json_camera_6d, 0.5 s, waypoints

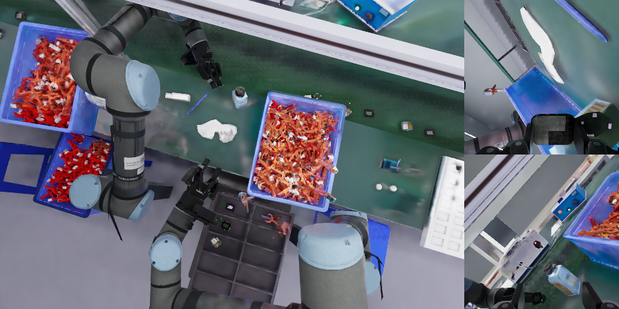R -64 37 759, 48 -84 25, 55 51 66, 60. L -65 -290 953, 40 90 15, 50 -36 79, 43. Camera 1008, 0 -15 -99
{"right": {"position": [-0.064, 0.037, 0.759], "rotation": [0.685, 0.183, -0.706, 0.548, 0.510, 0.663], "gripper": 0.060}, "left": {"position": [-0.065, -0.290, 0.953], "rotation": [-0.767, 0.241, 0.595, 0.500, -0.356, 0.789], "gripper": 0.043}}

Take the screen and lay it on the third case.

{"right": {"position": [-0.064, 0.037, 0.759], "rotation": [0.685, 0.183, -0.705, 0.547, 0.510, 0.664], "gripper": 0.060}, "left": {"position": [-0.047, -0.142, 0.886], "rotation": [-0.964, 0.266, -0.003, 0.028, 0.112, 0.993], "gripper": 0.004}}
